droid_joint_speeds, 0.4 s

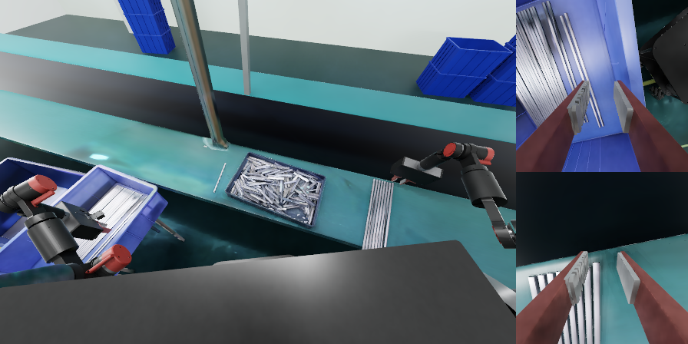R joints 140 -39 -117 -40 50 75 10, 498 -721 29, 20 -14 -97, -56 -83 0, 30. L joints -107 -88 55 -97 1 111 76, 386 581 43, 10 -8 -99, -66 -75 0, 25. Torso joints 567. Base. Head -6 54. Camera 106 -7 743, 58 -5 -81, -9 -100 0

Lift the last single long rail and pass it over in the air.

[0.00, -0.02, -0.01, 0.06, 0.00, -0.04, -0.02, 0.58, 0.00, 0.00, 0.00, 0.00, 0.00, 0.00, 0.00, 0.63, 0.000, 0.000, 0.000, 0.000, 0.00, 0.00]
